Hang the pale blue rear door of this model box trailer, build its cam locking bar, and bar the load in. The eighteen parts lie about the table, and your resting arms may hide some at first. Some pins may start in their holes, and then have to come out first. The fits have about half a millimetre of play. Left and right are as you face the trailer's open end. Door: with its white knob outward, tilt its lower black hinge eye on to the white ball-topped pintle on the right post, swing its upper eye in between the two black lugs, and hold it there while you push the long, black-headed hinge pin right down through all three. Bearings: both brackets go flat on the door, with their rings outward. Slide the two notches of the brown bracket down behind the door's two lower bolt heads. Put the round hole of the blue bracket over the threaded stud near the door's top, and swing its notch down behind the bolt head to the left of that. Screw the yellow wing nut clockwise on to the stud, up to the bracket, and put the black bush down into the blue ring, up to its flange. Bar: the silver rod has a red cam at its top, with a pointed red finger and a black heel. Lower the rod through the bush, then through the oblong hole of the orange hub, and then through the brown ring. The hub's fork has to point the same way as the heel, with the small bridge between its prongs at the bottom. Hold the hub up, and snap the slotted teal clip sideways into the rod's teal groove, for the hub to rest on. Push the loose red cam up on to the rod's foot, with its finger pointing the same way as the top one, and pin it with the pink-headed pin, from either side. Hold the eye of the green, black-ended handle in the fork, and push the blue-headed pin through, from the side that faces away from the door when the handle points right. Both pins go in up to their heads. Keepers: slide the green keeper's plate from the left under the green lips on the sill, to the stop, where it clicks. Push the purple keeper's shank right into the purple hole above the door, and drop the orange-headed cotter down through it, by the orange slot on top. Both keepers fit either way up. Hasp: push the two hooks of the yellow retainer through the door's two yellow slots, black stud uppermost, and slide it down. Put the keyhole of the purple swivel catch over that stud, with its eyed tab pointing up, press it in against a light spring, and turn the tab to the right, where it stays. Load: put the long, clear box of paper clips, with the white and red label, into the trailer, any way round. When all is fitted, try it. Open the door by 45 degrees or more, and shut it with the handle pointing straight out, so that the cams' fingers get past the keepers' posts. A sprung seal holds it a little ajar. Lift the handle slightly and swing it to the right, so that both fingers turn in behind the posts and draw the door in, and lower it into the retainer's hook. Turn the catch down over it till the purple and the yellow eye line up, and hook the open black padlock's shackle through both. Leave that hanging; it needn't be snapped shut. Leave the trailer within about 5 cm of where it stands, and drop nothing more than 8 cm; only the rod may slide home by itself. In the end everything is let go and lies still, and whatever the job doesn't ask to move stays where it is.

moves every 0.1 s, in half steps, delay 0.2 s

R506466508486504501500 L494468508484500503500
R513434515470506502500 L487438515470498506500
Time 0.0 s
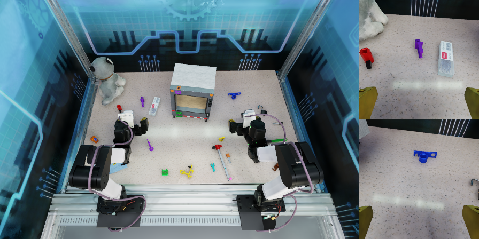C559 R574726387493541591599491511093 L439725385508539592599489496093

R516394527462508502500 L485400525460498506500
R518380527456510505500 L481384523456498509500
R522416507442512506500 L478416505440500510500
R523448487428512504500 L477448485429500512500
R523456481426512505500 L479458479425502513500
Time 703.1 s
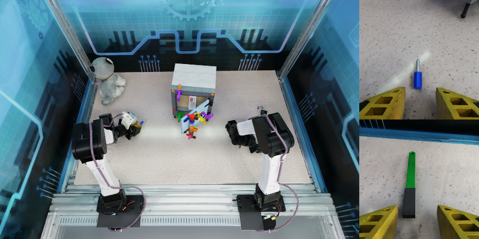C559 R607742360589545510512497401039 L442742387564549560569498428032

R515506511 L511506519
R513506509 L511508515
R507502510 L507506512
R501502510 L504504508
R498502508 L502502508
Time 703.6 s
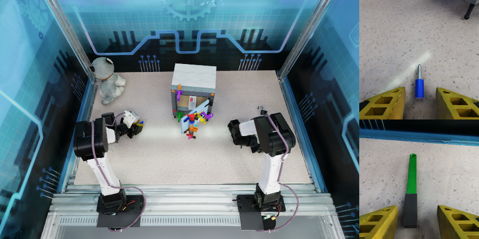C559 R609743360589543510513498401039 L443743390563549560569499428032

R498502508 L502502506
R498502506 L502504506
R498502506 L502504506
R498502504 L502502504
hold
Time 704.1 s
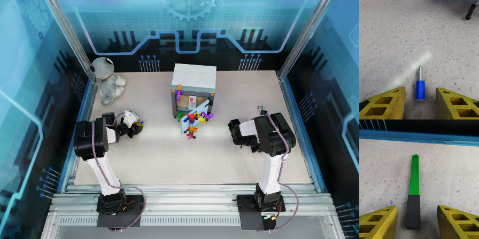C559 R609743361589543511513499401039 L443744390563549561570499428032

hold
hold
hold
hold
hold
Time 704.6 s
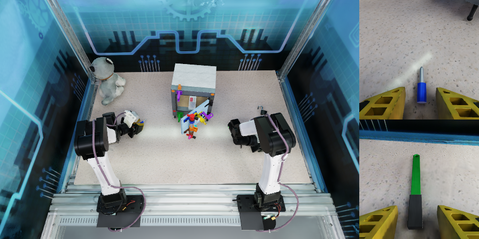C559 R609743362589543512513500401039 L444743391563548561570500429032

R500502500500500500461 L500502498500500498468
R500502500500500500461 L500502498500500498468
R500502500500500500484 L502502498500500500488
R500502500500500500488 L502502498500500500492
R500502500500500500488 L500502496500500500492
R500502500500500500488 L500502496500500500492
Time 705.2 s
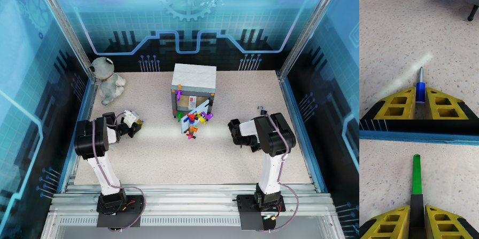C559 R609743362589543512513500401013 L444743391563548562570500429009

L500502496
L500502496
L500504496
L502504496
L500502496
L500502496
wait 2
R496472498498498502490 L502474496
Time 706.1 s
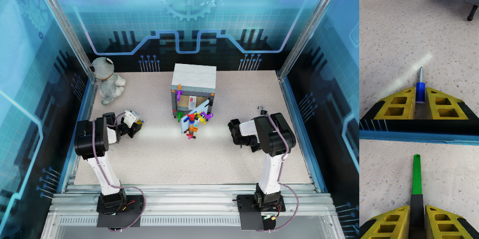C559 R609743362589543512513500401013 L444743391563547562570500429009

R492444498496496502490 L504448492
R484426497488488507490 L516442465494498502492
R478416495481482511490 L529438442492498504492
R475422491475480514490 L538452430488496505492
R471436488469476514490 L546468427486494505492
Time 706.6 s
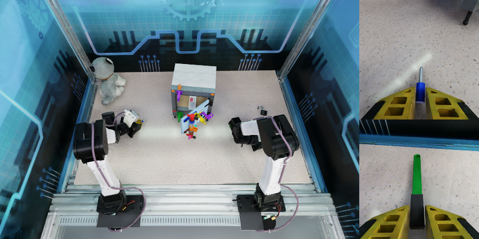C559 R608736362588545514516500401013 L445737387562548562570501429009

R467444486467472512490 L546476429486490505492
R465444490469472512490 L548476433488488505492
R465446490472468508490 L551468443492484504492
R467450492476468503490 L551464453496480502492
R467452492478466499490 L551464457498476502492
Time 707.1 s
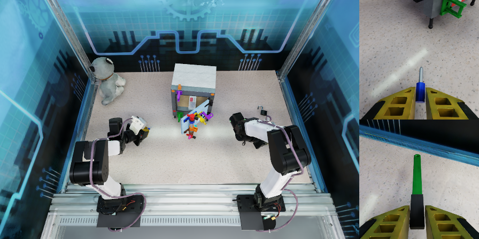C559 R604727361582553519530487406013 L457732372560554559571499429009

R469460488482466493490 L550464461498474500492
R473468486483466489490 L548464463498472500492
R477474483487466485490 L546462465498470500492
R479472489491466483490 L544464465498468500492
R480466497499466480490 L540466464500466502492
